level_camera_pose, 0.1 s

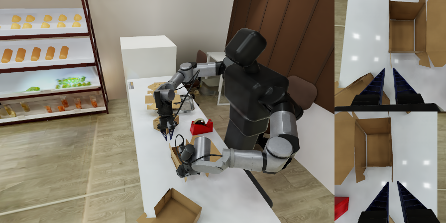R 15 780 837, 15 90 -40, -95 2 -32, 25. L 101 780 579, -13 90 41, 94 -1 33, 25. Camera 879, 0 56 83, 100 -1 0
R504695459515590460405502468025 L525695395487590541594499533025

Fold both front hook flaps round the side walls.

R505700457515591460405502469025 L525700397487590541594498533025
